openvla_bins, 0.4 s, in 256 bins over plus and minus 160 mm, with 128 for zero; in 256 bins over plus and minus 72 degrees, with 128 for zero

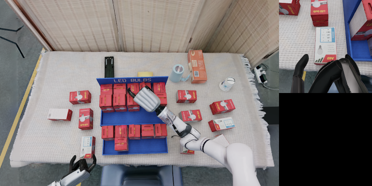R -2 4 755, -46 -2 89, -78 -47 -41, 96, tips -39 75 134, -46 158 135, -41 83 78, -53 81 63, -67 76 50. L -268 305 727, -3 -28 96, 100 -5 2, 81, tips 33 78 133, 49 145 142, 41 79 82, 51 81 63, 66 81 50. Camera 872, 0 -40 -92

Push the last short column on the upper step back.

128 126 129 128 128 128 254 128 128 128 128 128 128 128 128 128 128 128 128 128 128 128 128 128 128 128 128 128 219 128 128 128 128 128 128 128 128 128 128 128 128 128 128 128
